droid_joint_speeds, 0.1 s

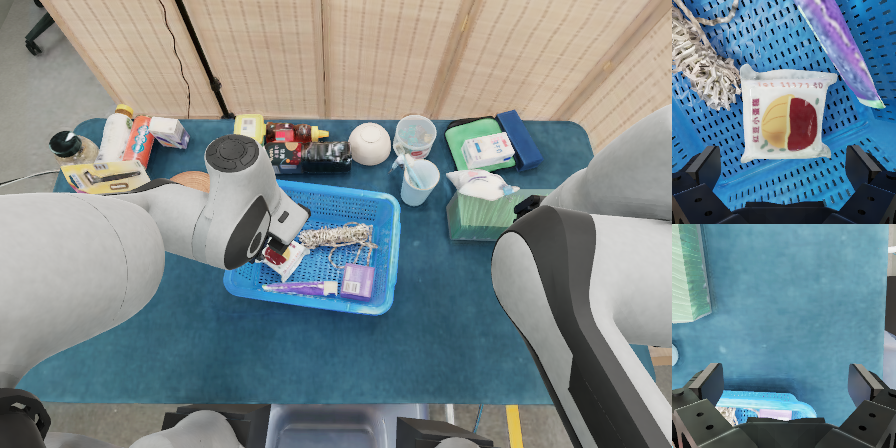R joints 0 -40 0 -152 0 113 44, 336 -248 312, 0 0 -100, -100 -1 0, 85. L joints -9 0 -4 -152 0 152 60, 414 159 104, 0 -1 -100, -89 45 0, 85. Camera 157 -1 849, 38 4 -93, 10 -100 0

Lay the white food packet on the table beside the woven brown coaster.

[0.00, 0.00, 0.00, 0.00, 0.00, 0.00, 0.00, 0.00, 0.00, 0.19, 0.00, -0.01, 0.02, 0.19, -0.02, 0.00]
